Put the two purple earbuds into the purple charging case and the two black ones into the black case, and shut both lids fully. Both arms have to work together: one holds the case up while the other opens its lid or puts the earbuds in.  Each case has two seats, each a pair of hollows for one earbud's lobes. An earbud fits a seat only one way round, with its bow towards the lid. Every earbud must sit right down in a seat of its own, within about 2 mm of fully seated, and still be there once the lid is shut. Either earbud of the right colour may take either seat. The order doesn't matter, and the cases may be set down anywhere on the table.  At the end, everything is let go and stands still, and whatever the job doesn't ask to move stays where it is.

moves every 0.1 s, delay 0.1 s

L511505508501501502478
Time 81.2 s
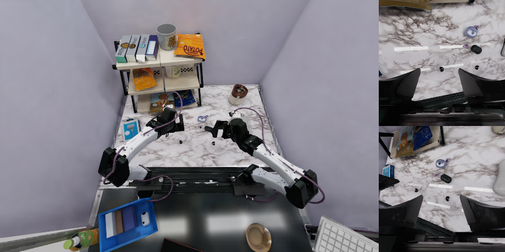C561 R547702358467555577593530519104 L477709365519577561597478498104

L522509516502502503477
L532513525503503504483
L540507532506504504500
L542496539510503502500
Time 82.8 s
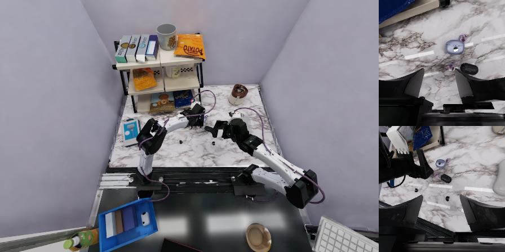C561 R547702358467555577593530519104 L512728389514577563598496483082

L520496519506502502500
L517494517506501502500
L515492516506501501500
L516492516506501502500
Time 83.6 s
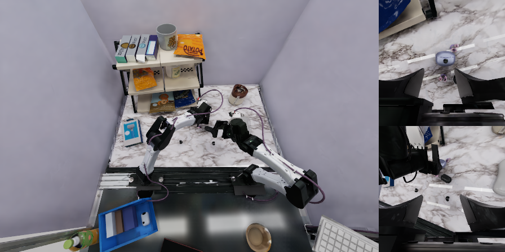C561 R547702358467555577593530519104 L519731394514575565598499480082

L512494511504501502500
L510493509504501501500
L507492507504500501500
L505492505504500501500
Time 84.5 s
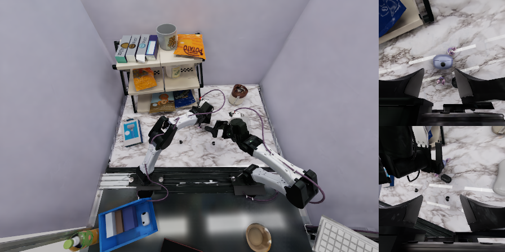C561 R547702358467555577593530519104 L522730397514573567598501479082

L500499502
hold
hold
hold
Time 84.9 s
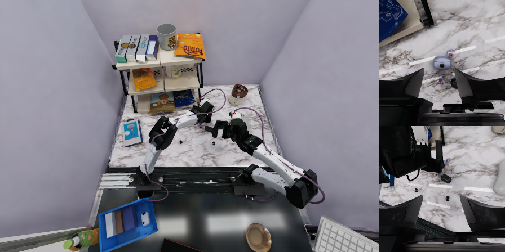C561 R547702358467555577593530519104 L522729397513573567598502479082

L504505505
L508509509
L508513511
L506514510
L502511507
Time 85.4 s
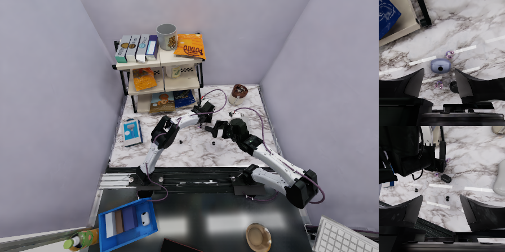C561 R547702358467555577593530519104 L524734399512574567598503479082

L502504507
L503500508502499498500
L503501509502499498500
L503503509
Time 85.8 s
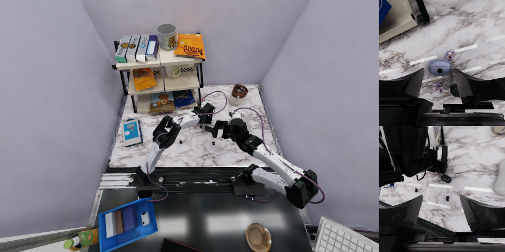C561 R547702358467555577593530519104 L524736399512574566598503478082

L501506509
L501506508
L501501508
L501498507502500498500
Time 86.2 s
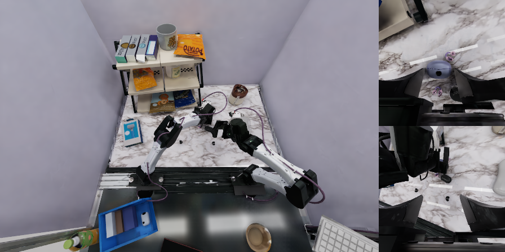C561 R547702358467555577593530519104 L525739400512574566598503478082

L500497506
L500497505
L500498504
L500498504
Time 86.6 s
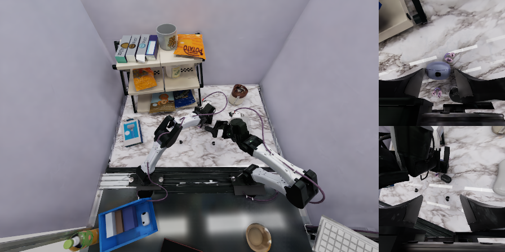C561 R547702358467555577593530519104 L525739400513573567598503478082

L500498503
L499499503
L499499502
L498500502
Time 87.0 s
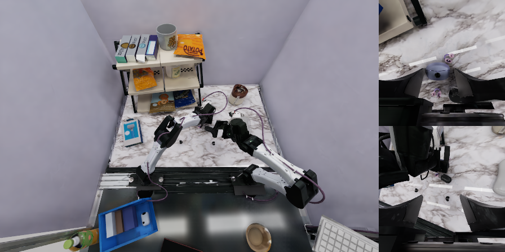C561 R547702358467555577593530519104 L526739401513572568598502478082

hold
hold
hold
L501500498
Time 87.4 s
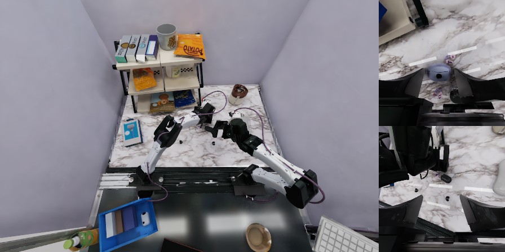C561 R547702358467555577593530519104 L525739402513572568598502479082

L501500498
L501501498
L501500498
L501500498
L501500498
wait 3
L500500499499500500460
L500500499500500500460
L500500500500500500460
L500500499500500500460
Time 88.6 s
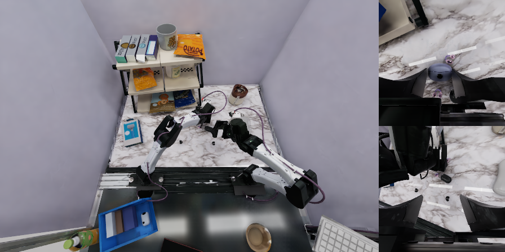C561 R547702358467555577593530519104 L525739402513572568598502478063

L499501500500499500460
L499500500500499500460
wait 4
R503499500501500499500 L499492499
R506498500502500498500 L499485499
R510496500503500497500 L494479493500495500490
R514494500504500495500 L489473487500491500490
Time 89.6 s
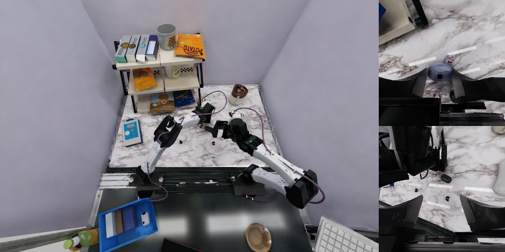C561 R547702358466555577593530519104 L525739401513573568598502479063

R518493500505500494500 L481468479500484500490
R520494501505500493500 L477464473502479500490
R521495501505500492500 L474464467503475500490
R521496500505500491500 L472467465504473500490
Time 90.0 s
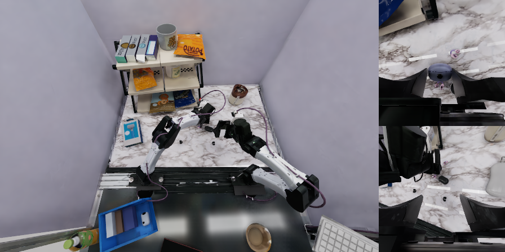C561 R551699358469552580595525520104 L520733395503574567600502493063

R521496499504500491500 L469473464504471501490
R521496499504500491500 L465479463503470501490
R523496499505500491500 L463486463503469502490
R523496500505500491500 L463491462503470502490
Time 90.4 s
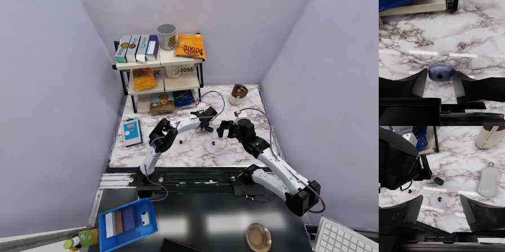C561 R557697358473550582596519520104 L515729384487574566598502517063

R523496499505499491500 L464497463503471502490
R522498498504499491500 L465501465503473502490
R516502497502499493500 L471498474503479503490
R516503496502498493500 L474498479504482503490
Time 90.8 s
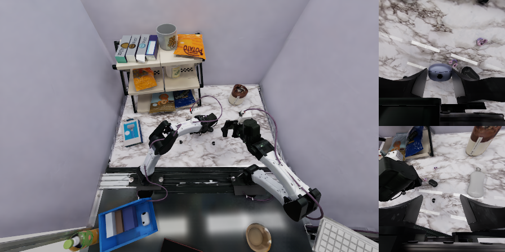C561 R563694358477547585597512520104 L509732375473574561593502538063

R515504496502498493500 L478497484504484503490
R516505496502499493500 L479498485504487503490
R515504496502498494500 L482501489503491504490
R513504496501498494500 L484503493503495505490
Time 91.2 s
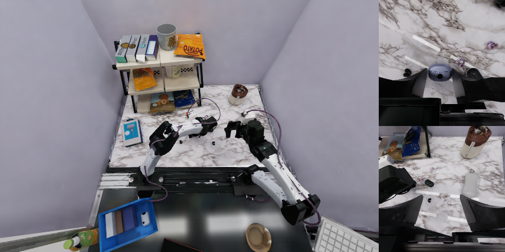C561 R567692357479544587598507520104 L505734371466575557586500551063

R513504497501498494500 L487503496503497505490
R509505497500498495500 L489501498503499505490
R507505497500498496500 L489502498503499506490
R507506498500499496500 L491504500503500505490
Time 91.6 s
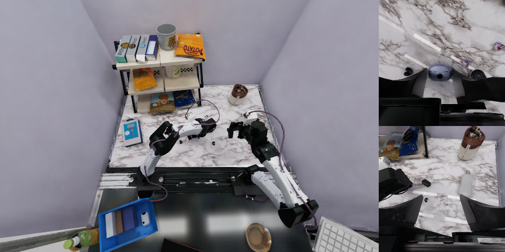C561 R570692357480544588598503521104 L504735370464575556585500553063

R508505498500499496500 L491505500503500505490
R508505498500499496500 L491507500502500505490
R506505498 L491505500502500506490
R503506498 L491503500502500506490
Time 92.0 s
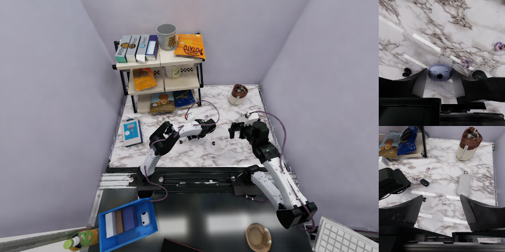C561 R572692357481543588598501520104 L504736370465574557585499553063

R501506499 L490503499502500506490
R501506499 L490503499502500507490
R501506499 L489503499501500507490
R502505499 L489502499501500507490
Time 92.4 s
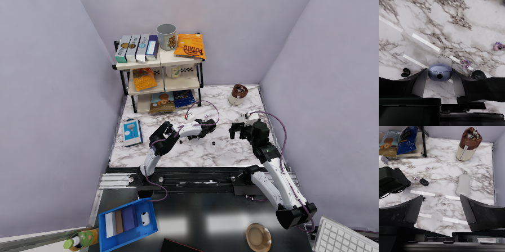C561 R572692356481544588598500521104 L504737370465574558585498553063

R501503500 L490502498501500506490
L492502498500500505490
L494502497500500504490
L497501498
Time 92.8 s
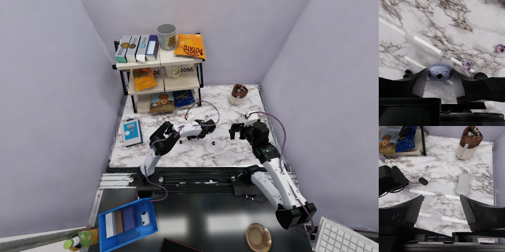C561 R573693356481544587598499522104 L502737371462572559584501553063

hold
hold
hold
hold
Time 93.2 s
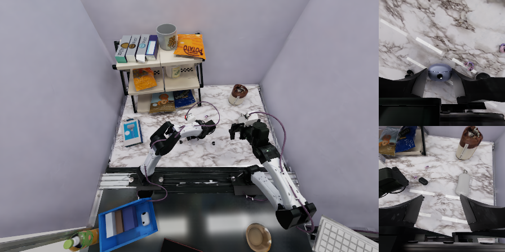C561 R573693356481544587598499522104 L502737370461571559585503553063

L501500500500500499520
L501500500500500499520
L501500500500500499519
hold
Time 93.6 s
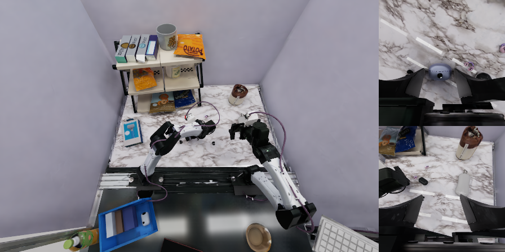C561 R573693356481545587598499522104 L502737370461571559585503553080

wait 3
L502487499
L503475497
L506471496498504501500
L510467497498509502500
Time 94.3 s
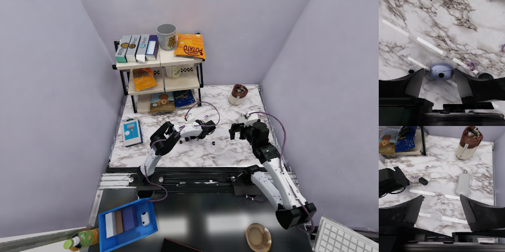C561 R573693356481545587598499522104 L501737369459571557585506553081

L513469498496515504500
L513474498494520506500
L513478499493523508500
L514482500492525508500
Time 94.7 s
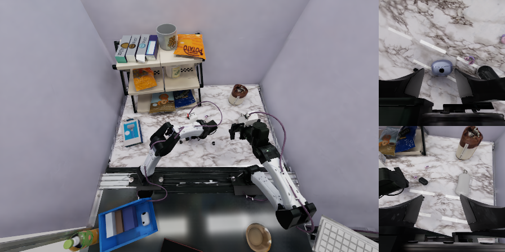C561 R573693356481545587598499522104 L502734367461571559590516541081

L516483500492526507500
L517485501492527507500
L517486500491528506500
L516487500490529506500
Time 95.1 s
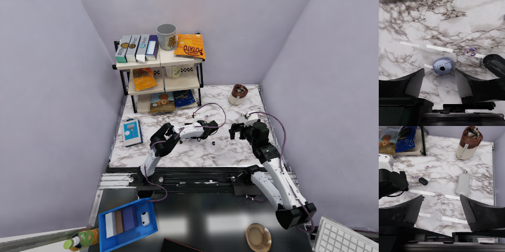C561 R573693356481544588598499522104 L503733367465571561594530518081

L514488499490529506500
L513490498490529506500
L512491498490529506500
L513491498490529506500
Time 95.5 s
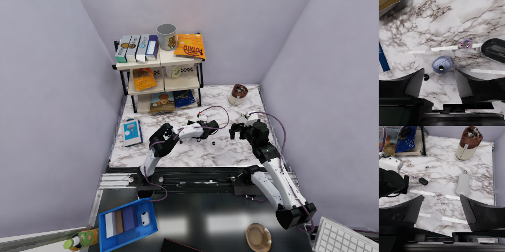C561 R573693356481544588598499522104 L504733367472574561591540492081

L513490499490529506500
L513489499490529505500
L513488499490530505500
L512488499490530505500
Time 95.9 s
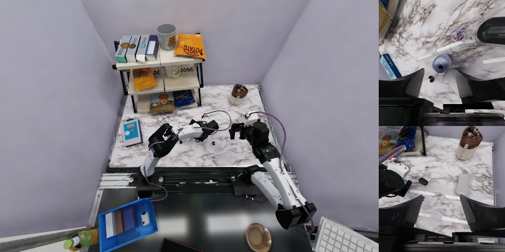C561 R573693356481544588598499522104 L505733366478578559581548467081

L512488500490530505500
L512489500490529505500
L511489500490529505500
L510489500490529505500
